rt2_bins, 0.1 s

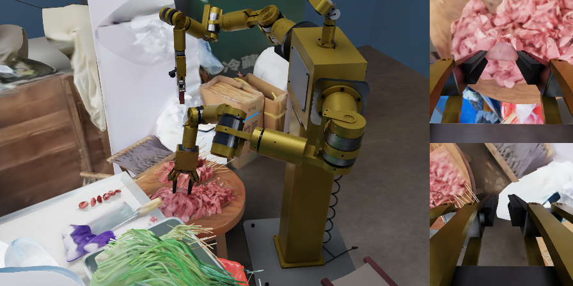R 430 -452 237, 1 2 -100, 5 -100 -2, 19. L 460 11 86, 13 -12 -98, -99 5 -14, 47. Camera 497 1558 1369, -9 -82 -56, -99 11 0

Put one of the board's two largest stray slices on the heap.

0 128 128 128 128 128 128 203 128 127 129 128 128 129 134
